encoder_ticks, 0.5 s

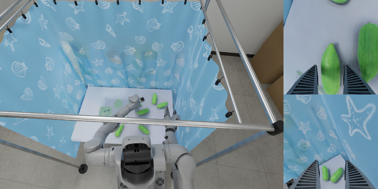R joints -108 -2 -2 -165 34 -26 -34, 399 -277 344, 91 -21 -37, -37 -83 -42, 71. L joints 2 2 64 -56 19 61 -44, 614 20 40, 31 0 -95, -90 -32 -30, 70. Camera -143 -28 1417, 55 -1 -84, -6 -100 -2
822,2028,2022,168,2437,1755,1660,71,2075,2070,2781,1414,2268,2747,1543,70

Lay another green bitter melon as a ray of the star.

822,2028,2022,168,2437,1755,1660,72,2081,2064,2771,1423,2282,2733,1545,52
